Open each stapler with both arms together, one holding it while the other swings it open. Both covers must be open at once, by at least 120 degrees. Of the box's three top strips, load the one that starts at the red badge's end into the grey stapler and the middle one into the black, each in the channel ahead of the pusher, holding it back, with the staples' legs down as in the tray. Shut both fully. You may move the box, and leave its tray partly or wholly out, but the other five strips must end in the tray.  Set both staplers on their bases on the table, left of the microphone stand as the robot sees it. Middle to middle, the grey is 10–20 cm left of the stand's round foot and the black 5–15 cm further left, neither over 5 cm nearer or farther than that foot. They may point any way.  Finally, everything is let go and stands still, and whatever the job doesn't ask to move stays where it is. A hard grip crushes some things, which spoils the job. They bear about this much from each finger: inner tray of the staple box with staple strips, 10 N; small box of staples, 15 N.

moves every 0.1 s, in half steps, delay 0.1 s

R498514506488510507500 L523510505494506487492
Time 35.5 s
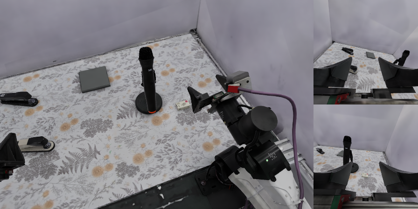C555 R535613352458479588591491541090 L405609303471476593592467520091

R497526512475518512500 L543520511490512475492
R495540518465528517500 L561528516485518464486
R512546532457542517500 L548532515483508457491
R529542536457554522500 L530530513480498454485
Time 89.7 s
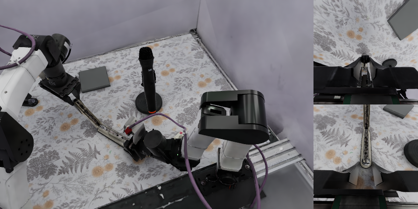C555 R473677332420535548551499586041 L423651363481597514549497587028

R498498496 L450578544506502509500
R498498496 L455580535503502509500
R498498496 L461582530502502508500
R498498496 L470576523500502507500
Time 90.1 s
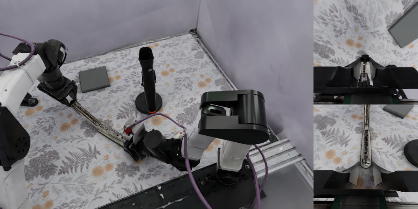C555 R473677332420535548551499586041 L418659366480597515549497587028

R498498496 L476570518500502507500
L480570506494504508500
L481574492490504508500
L485562490490504508500
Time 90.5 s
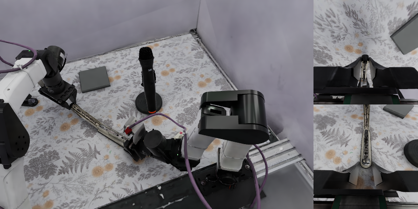C555 R473677332420535548551499586041 L415666368480597515548497588028

L487548487491504506500
R500498500500498500516 L492536487491504506519
R500498500500498500516 L493530486489504505519
R500498500500498500516 L494526487491504506516
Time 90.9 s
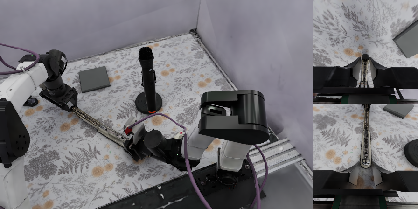C555 R473677332419536547550500587054 L415669368479597514548498588045

L493524488492504504500
L494520491492502504500
L493514496
L496506499
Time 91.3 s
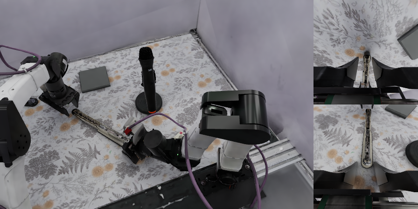C555 R473676331419535546549500587055 L414672366478597510549502587046

R521488490497502493500 L500468500
R541476477494502487500 L502432501
R560464468490502482500 L504404501
R551482474492502483500 L506418502
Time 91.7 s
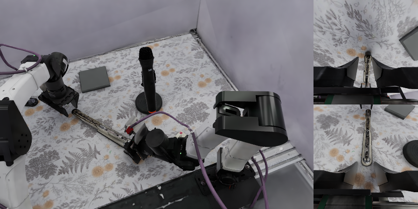C555 R475669329417535544548501588055 L414667367477597511549502587046

R577502489485508468500 L480430501503496509510
R601516499480510454500 L452444500502492516510
R608502514479512455500 L427452512506490523507
R596480525479512462500 L410464520511488527500
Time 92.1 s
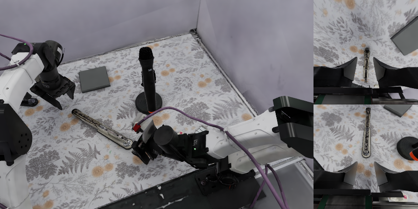C555 R487664328422544544549501587055 L411657368472595513549502587056

R588492530479512460500 L394482519510486528500
R567512515480506461500 L417490517509488523500
R564510511481502463500 L419490528512490525500
R565494514483500467500 L419490535514490526500
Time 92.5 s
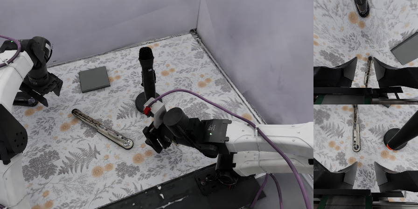C555 R497662332432558545556501583055 L397656369460591512542506590056

R569470526484502473500 L406488541517488528500
R549468520489500481500 L424486539518490524500
R527484503491496485500 L413478541520488525500
R511502491493492488500 L409474543523488527500
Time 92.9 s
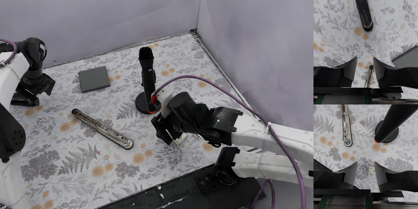C555 R506658337440566545560501580055 L387657371450586512538509592056

R501502491496492492500 L402476548523488530500
R497494498498496496500 L419478540520490525500
R493490500 L414480539518490527500
R493488503 L412478543520490528500
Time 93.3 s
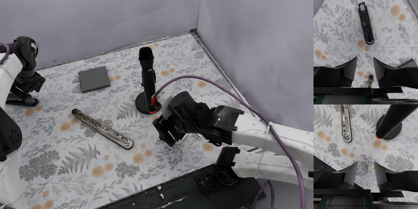C555 R507659336441569542558501581055 L377657374442580514534508594056

R492490504 L406474548523490530500
R496496502 L416470543523490527500
L421468539522490524500
L431466539521492523500
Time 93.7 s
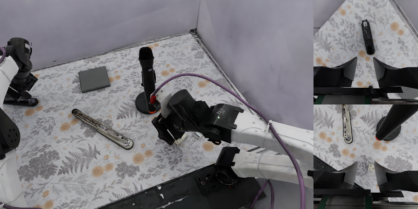C555 R507658336441569542558500582055 L366657377433573514529509595056

L439468539522492522500
L444470535520492520500
L450472529518492517500
L455472528517494514500
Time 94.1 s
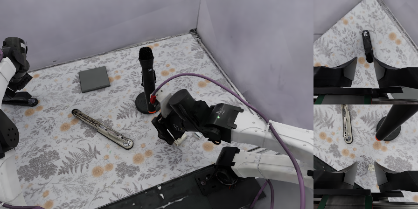C555 R506657336440569542558500582055 L360657379427567515527508596056

L459472526517494514500
L462472525516494513500
L462472525516494513500
L463474523516494513500
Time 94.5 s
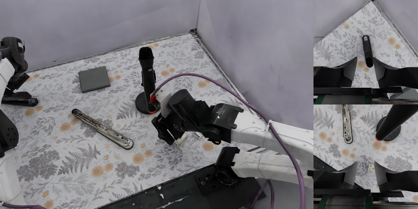C555 R506657336440569542558500582055 L356656381425564515526507596056

L468476520515494510500
L475474517516496508500
L479476517514496507500
L483478515513496506500
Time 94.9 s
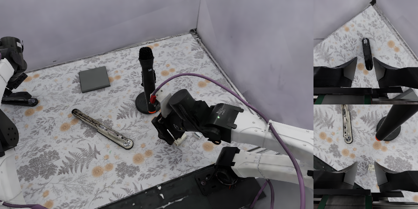C555 R506657336440569542558500582055 L354656382423562516525506597056

L482478512511496505500
L482478512511496505500
L485480512511496505500
L488482511509498504500
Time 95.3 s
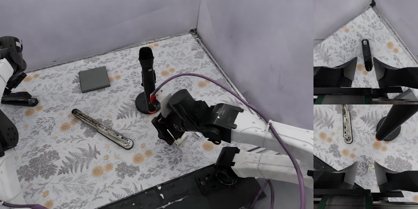C555 R506657336440569542558500582055 L353655382422561516524504597056

L494490508506498502500
L499492504
L501496503
L503504499
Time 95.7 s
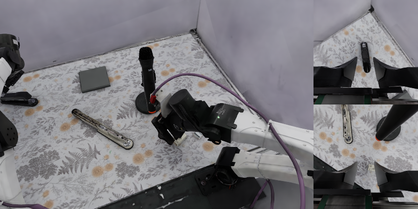C555 R506657336440569542558500582055 L352653384422559518523501597056

L502506497
L502506497
L502506497
L502504497
L502504497
L502504497
L502504497
L502504497
L501524503499502497500
L500544507502502494500
L498560506500502493500
L497560508501500491500
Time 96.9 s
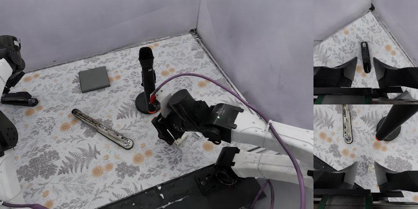C555 R506657336440569542558500582056 L352657383422560516523503597056

L497554512504500491500
L498538513506502492500
L501530513506502492500
L502526511504502493500
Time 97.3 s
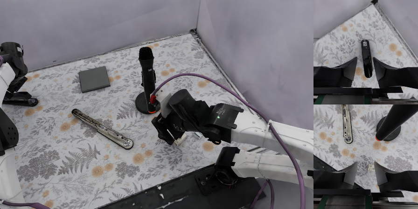C555 R506657336440569542558500582056 L351663383423562515522504597056

L502528511504502493500
L503532509504502493500
L502530508504502493500
L502530508504502493500
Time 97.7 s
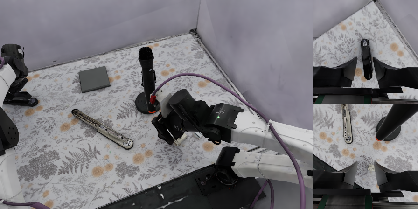C555 R506657336440569542558500582056 L351665383424563514521504598056

L501526510504502493500
L503522509504504493500
L503520509503504495500
L504516508503504495500
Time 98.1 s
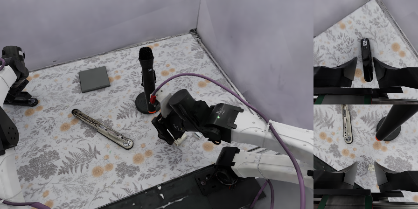C555 R506657336440569542558500582056 L350667383424564514521504598056

L503510509503504495500
L503510509503504495500
L503510509503504495500
L503510507503502495460
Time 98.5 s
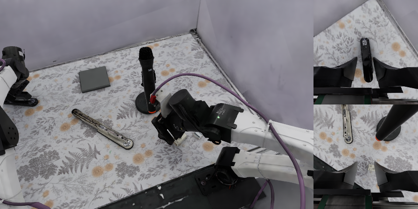C555 R506657336440569542558500582056 L351668383425564515522503598056

L502508504502502497460
L502508501501502498460
L503506499498500499474
L503506499498500499474
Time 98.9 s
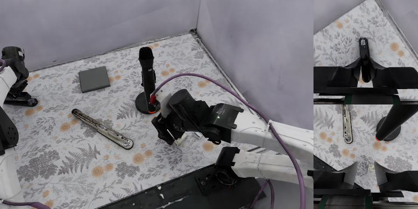C555 R506657336440569542558500582056 L350668384425564516522501597027

L504504498498500496474
L504504498
L504504498
L504504498
L504504498
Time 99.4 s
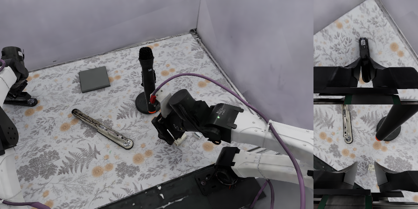C555 R506657336440569542558500582056 L350668384425564516522501597027

L504504498
L504504498
L504504498
L504504498
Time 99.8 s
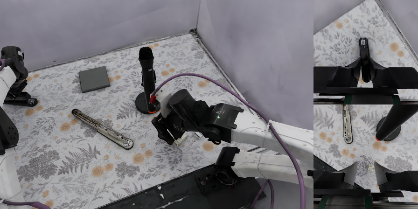C555 R506657336440569542558500582056 L350668384426565516522501598027

L504506498
L504504498
L502504497
L502504497
L502504497
L514480486497500501490
L525454473494500501490
L547442461496502499490
L569430454499504502490
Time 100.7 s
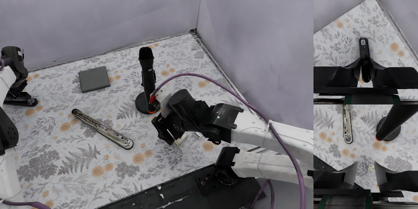C555 R506657336440569542558500582056 L352668382426566514521503598027

L562428464502506504490
L566428469508508506490
L564428475513506509490
L567428467518506509490
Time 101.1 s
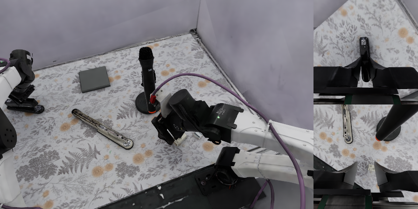C555 R506657336440569542558500582056 L363668373429570512525509596027

L550426483519504510490
L551426488523506513490
L552426491524504514490
L559426479524504514490
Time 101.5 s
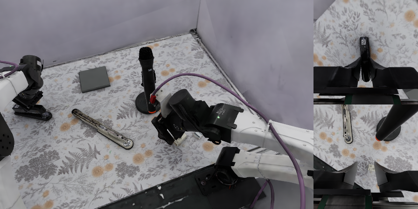C555 R506657336440569542558500582056 L374668366431571513528510595027

L547424490523504513490
L547424490524504514490
L547424488526502515490
L555424474524502514490
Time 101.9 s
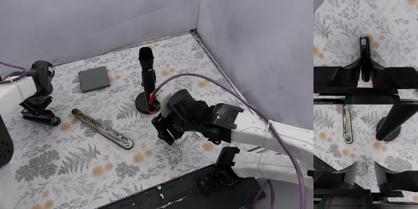C555 R506657336440569542558500582056 L384668361432571515532510594027

L545424486524502514490
L544422488526502515490
L543424483526500515490
L550424471526502515490
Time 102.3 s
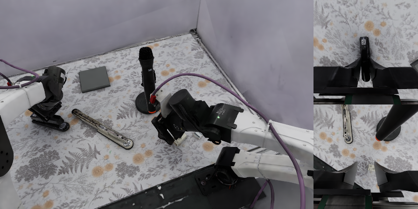C555 R506657336440569542558500582056 L395668355433572518535510593027

L538422482525502517490
L540424483525502517490
L538424482525500517490
L546428470524500518490
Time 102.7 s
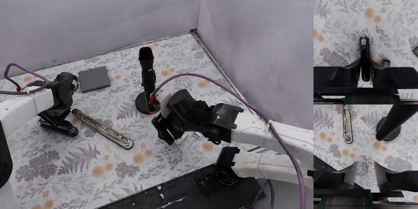C555 R506657336440569542558500582056 L405667350435573521539508592027

L534428477524500518490
L536430478525500517490
L535432475525500517490
L544434469524500518490
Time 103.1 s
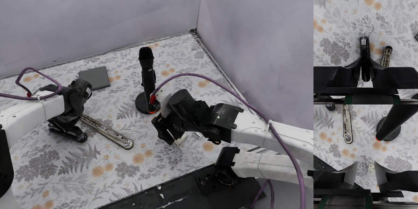C555 R506657336440569542558500582056 L416666343435572523541508591027

L533434476522502517490
L536436478523502515490
L534436474524502514490
L544436469524502514490
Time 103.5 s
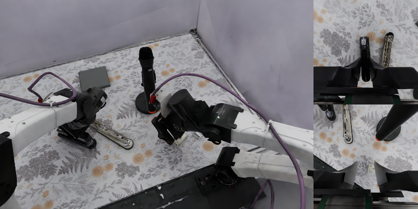C555 R506657336440569542558500582056 L426666338435572524543508590027

L534438477523504515490
L536440478523504513490
L536442478523504513490
L546442473523504513490
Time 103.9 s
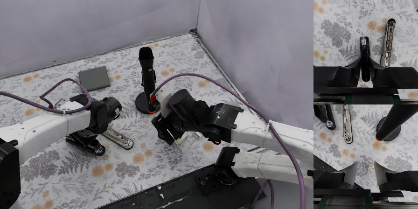C555 R506657336440569542558500582056 L435665331434571526544508589027

L540442483524506511490
L545446486522506510490
L545454486521506509490
L550460483521506509490
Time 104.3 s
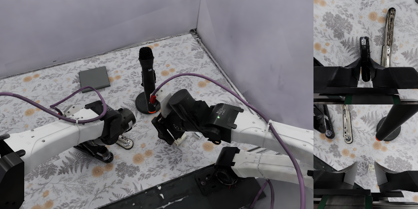C555 R506657336440569542558500582056 L444663324434569529546506588027

L537464491518508509490
L528476497517504507490
L519484503517502504490
L520490506515502503490
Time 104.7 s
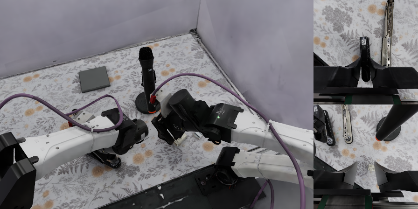C555 R506657336440569542558500582056 L450664320433567532547505588027

L521490504515504503490
L516490508513504502490
L510490514513504502490
L506490516513504502490
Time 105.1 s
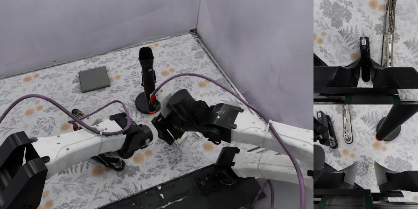C555 R506657336440569542558500582056 L453667319433567532547504588027

L505490518513506502490
L503494514512506503490
L501498513509506504490
L500502512509506504490
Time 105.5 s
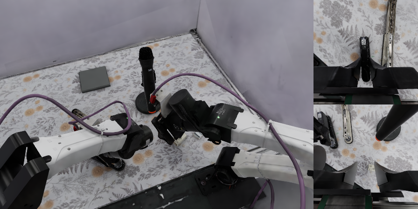C555 R506657336440569542558500582056 L453667319433567532546504589027

L500500512509508504490
L501496513509508504490
L501492513509508504490
L501488513509508504490
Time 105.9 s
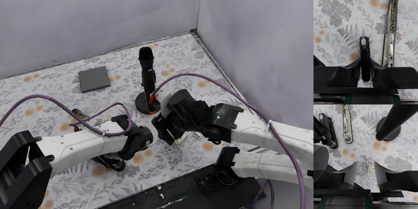C555 R506657336440569542558500582056 L453669319433567532546504589027

L501488513509508504490
L501488513509508504490
L501488513509508504490
L501488513509506504490
L500488512508504503490
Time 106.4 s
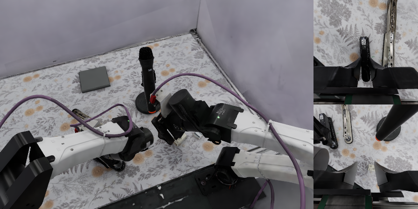C555 R506657336440569542558500582056 L453669319433566534547503588027

L500488512506504502490
L498490511
L497492508
L498492506
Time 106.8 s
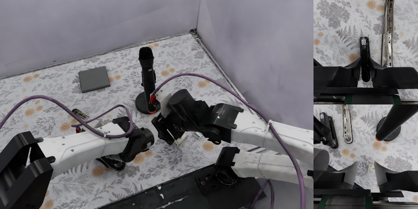C555 R506657336440569542558500582056 L453669320432564536549502587027

L498494503
L499494502
L500494500
L500496500
